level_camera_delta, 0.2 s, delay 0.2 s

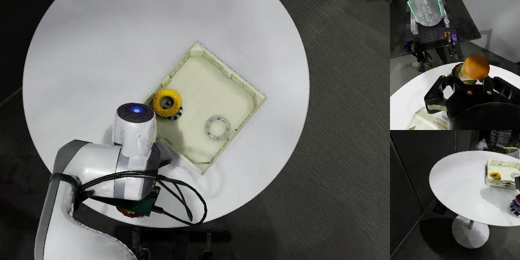R -170 851 -96, -17 80 -58, -95 2 30, 65. Camera 963, 0 99 12, 100 0 0

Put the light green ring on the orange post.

R502494508499500500523
